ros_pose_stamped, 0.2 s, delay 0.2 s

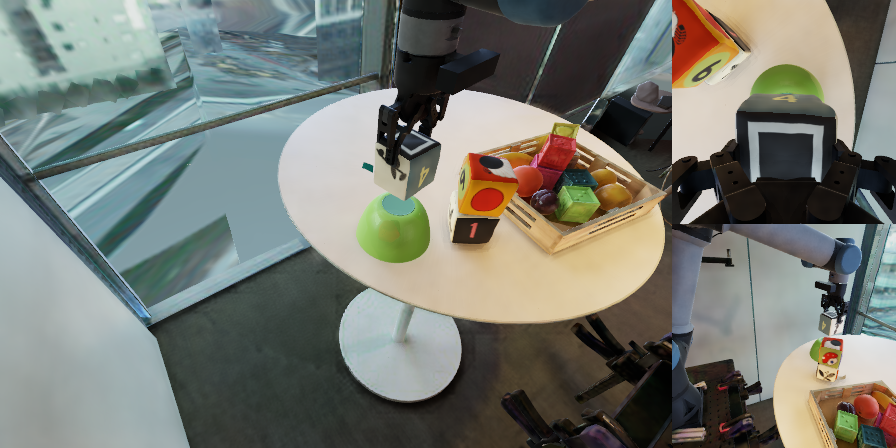R 635 103 203, 0 0 -100, -14 99 0, 67. Camera 320 451 501, 58 -38 -72, -55 -84 0
pose: {position: {x: 0.6352, y: 0.1027, z: 0.2031}, orientation: {x: 0.071, y: -0.997, z: 0.002, w: 0.000}}
gripper: {position: 0.0674}

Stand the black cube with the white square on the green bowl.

pose: {position: {x: 0.6347, y: 0.1035, z: 0.1802}, orientation: {x: 0.071, y: -0.997, z: 0.003, w: 0.002}}
gripper: {position: 0.0274}
